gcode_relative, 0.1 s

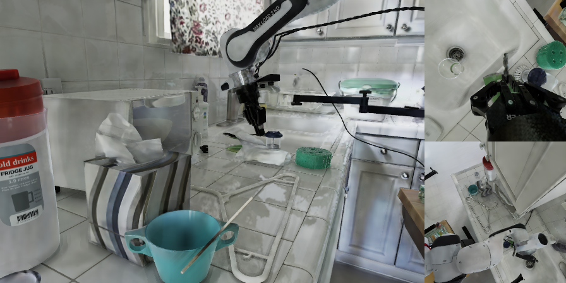R 537 -350 59, -34 -4 -94, -56 81 17, 13. Camera 405 610 257, 29 -93 -24, -95 -31 2

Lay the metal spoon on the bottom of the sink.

G91 G1 X0.3 Y0.4 Z0.1 A0.0 B0.0 C0.0 S0.2
